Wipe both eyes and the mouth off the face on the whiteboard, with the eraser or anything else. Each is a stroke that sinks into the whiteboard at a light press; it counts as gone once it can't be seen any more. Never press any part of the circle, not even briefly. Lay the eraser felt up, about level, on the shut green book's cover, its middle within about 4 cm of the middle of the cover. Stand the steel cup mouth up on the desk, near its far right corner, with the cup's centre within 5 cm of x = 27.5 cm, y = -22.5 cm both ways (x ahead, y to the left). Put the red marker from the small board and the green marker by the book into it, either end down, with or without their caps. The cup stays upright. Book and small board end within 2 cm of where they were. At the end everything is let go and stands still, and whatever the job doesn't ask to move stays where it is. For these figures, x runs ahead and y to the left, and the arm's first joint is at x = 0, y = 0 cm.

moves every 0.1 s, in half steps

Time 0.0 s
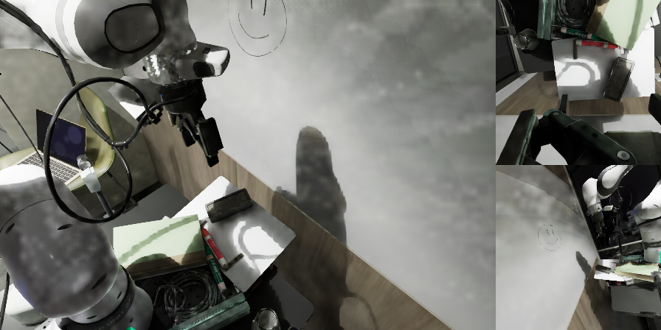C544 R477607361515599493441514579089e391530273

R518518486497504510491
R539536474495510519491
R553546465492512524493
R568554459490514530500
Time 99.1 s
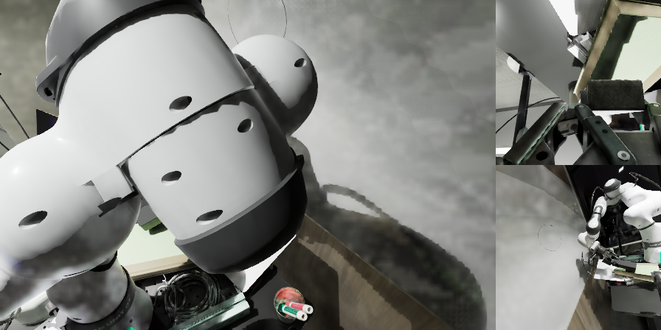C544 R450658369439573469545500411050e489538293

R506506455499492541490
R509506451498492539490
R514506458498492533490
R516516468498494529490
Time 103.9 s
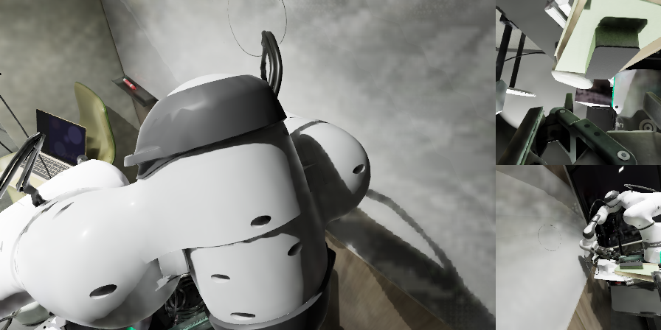C544 R456652359423551463551516416080e498553286

R498474494494506500500
R490488497494506502500
R489490498494506502500
R487492499494506502500
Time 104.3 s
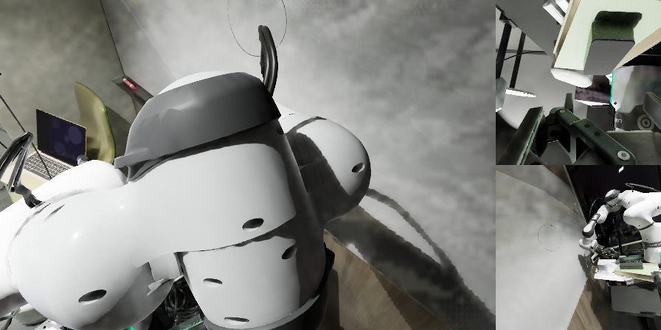C544 R456651359422551463551515415080e497552285

R489492498496504501500
R492496497
R496498495
hold
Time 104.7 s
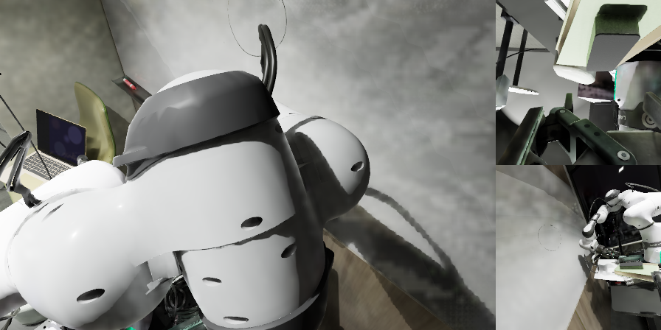C544 R455650359421549463549514414080e497551285

hold
hold
hold
R501502504
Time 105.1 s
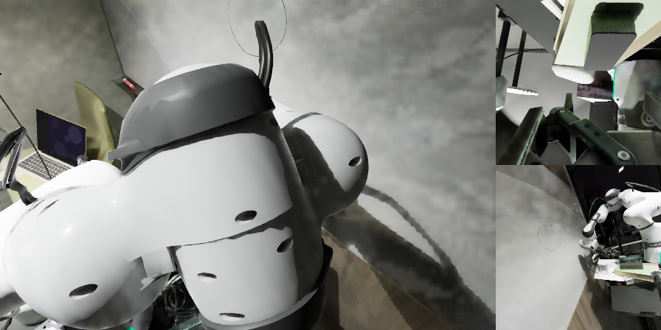C544 R455650358422550463549513414080e496550285

R500502504
R500502506
R500502504
R500502504
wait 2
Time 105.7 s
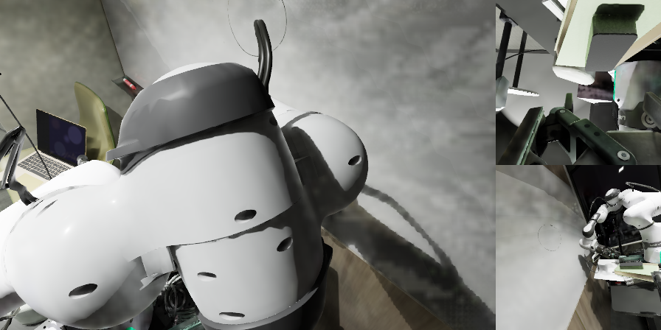C544 R455650359422550463549513414080e496550285

hold
hold
hold
hold
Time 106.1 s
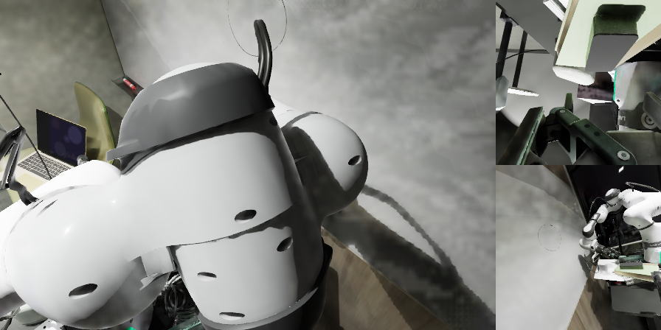C544 R455650359422550463550514414080e496550285

hold
hold
hold
hold
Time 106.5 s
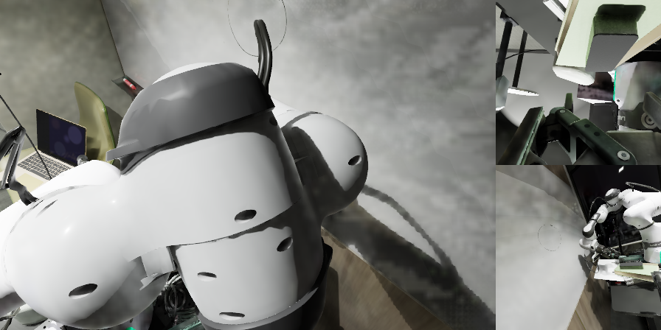C544 R455650359422550463550514414080e496550285

hold
hold
hold
hold
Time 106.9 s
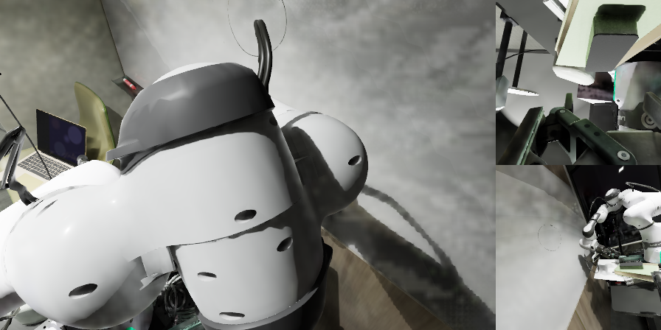C544 R455650359422550463550514414080e496550285

done
